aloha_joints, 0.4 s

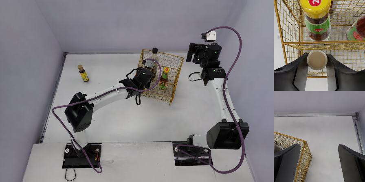R joints -3 78 77 -15 0 0, 437 -322 325, 96 -4 -28, -4 -100 1, 68. L joints -52 107 86 -16 -28 -18, 373 -50 170, 81 -26 -53, -32 -95 -3, 28. Camera -168 2 950, 51 -1 -86, -1 -100 0
[-0.914, 1.870, 1.499, -0.274, -0.489, -0.305, 0.34, -0.051, 1.366, 1.335, -0.258, -0.002, -0.005, 0.80]

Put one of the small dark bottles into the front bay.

[-0.914, 1.865, 1.493, -0.262, -0.480, -0.300, 0.53, -0.051, 1.366, 1.335, -0.258, -0.002, -0.005, 0.80]
